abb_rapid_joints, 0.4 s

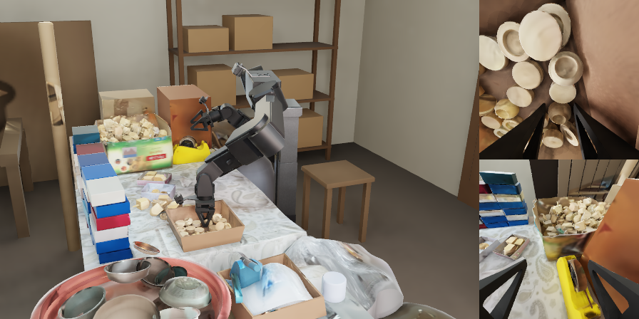R joints 18 5 -2 -149 -3 -2 63, 400 -215 196, 93 0 -37, 1 -100 3, 99. L joints 66 -81 -108 116 89 37 -48, 365 422 19, 1 7 -100, -1 -100 -7, 43. Torso joints 100. Base. Camera 387 1969 816, -9 -94 -34, -100 9 0
T_ROB_R: MoveAbsJ [17.7,5.0,-1.8,-148.5,-3.2,-2.0,62.6], vmax, fine, tool0;
T_ROB_R: g_MoveTo 99.3;
T_ROB_L: MoveAbsJ [65.8,-80.7,-107.6,116.2,89.4,37.4,-48.3], vmax, fine, tool0;
T_ROB_L: g_MoveTo 43.4;
Set_torso [100.0];
Set_base [0.0,0.0,0.0];

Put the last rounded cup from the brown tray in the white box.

T_ROB_L: MoveAbsJ [65.7,-80.7,-107.6,116.2,89.9,37.3,-48.1], vmax, fine, tool0;
T_ROB_L: g_MoveTo 38.6;
